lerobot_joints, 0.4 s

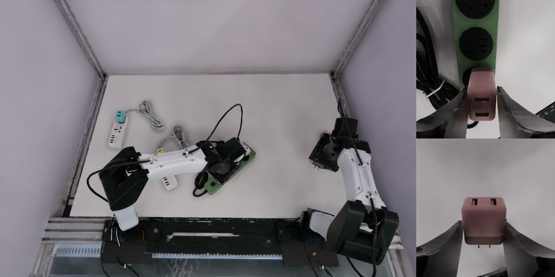R joints -16 67 47 -46 2 15, 230 -369 101, 39 -15 -91, -50 -87 -7, 41. L joints -60 103 70 -37 -4 -12, 189 -15 62, 24 -27 -93, -73 -68 1, 26. Camera -152 10 945, 49 3 -87, 1 -100 -3
{"right_j1.pos": -16.1, "right_j2.pos": 67.3, "right_j3.pos": 46.8, "right_j4.pos": -46.2, "right_j5.pos": 1.7, "right_j6.pos": 14.5, "right_grip.pos": 49, "left_j1.pos": -60.3, "left_j2.pos": 102.9, "left_j3.pos": 70.5, "left_j4.pos": -37.1, "left_j5.pos": -4.2, "left_j6.pos": -12.5, "left_grip.pos": 32}

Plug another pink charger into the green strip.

{"right_j1.pos": -12.2, "right_j2.pos": 64.8, "right_j3.pos": 47.3, "right_j4.pos": -45.2, "right_j5.pos": -1.2, "right_j6.pos": 11.3, "right_grip.pos": 0, "left_j1.pos": -60.2, "left_j2.pos": 104.6, "left_j3.pos": 68.5, "left_j4.pos": -39.0, "left_j5.pos": -3.7, "left_j6.pos": -12.2, "left_grip.pos": 0}
